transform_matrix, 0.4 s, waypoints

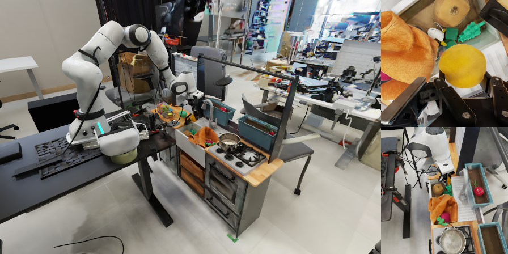R 657 -44 202, 17 -10 -98, 49 87 0, 52. Camera -124 -1055 890, 50 69 -52, 81 -59 0
matrix: -0.856 0.488 0.170 0.657 0.478 0.873 -0.096 -0.044 -0.195 -0.001 -0.981 0.202; gripper: 0.052

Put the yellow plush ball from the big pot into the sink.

matrix: -0.828 0.525 0.198 0.661 0.509 0.851 -0.128 -0.046 -0.236 -0.005 -0.972 0.137; gripper: 0.013
